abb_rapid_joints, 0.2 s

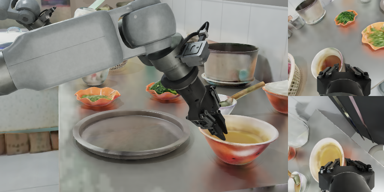R joints 137 -53 -154 90 113 -36 61, 619 -347 101, 60 13 -79, -54 -67 -52, 18. L joints 114 -41 -65 -118 -16 27 26, 350 434 98, 68 -11 -73, -47 -82 -32, 21. Camera 287 -1006 413, 21 93 -30, 97 -22 1
T_ROB_R: MoveAbsJ [136.8,-52.8,-154.4,89.6,113.4,-35.6,60.8], vmax, fine, tool0;
T_ROB_R: g_MoveTo 18.3;
T_ROB_L: MoveAbsJ [114.3,-41.3,-64.6,-118.0,-15.9,27.4,25.8], vmax, fine, tool0;
T_ROB_L: g_MoveTo 20.5;

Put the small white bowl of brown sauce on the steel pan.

T_ROB_R: MoveAbsJ [136.7,-50.3,-153.8,92.9,117.3,-34.9,64.2], vmax, fine, tool0;
T_ROB_R: g_MoveTo 23.8;
T_ROB_L: MoveAbsJ [114.3,-41.2,-64.5,-117.9,-15.8,27.2,25.9], vmax, fine, tool0;
T_ROB_L: g_MoveTo 19.3;
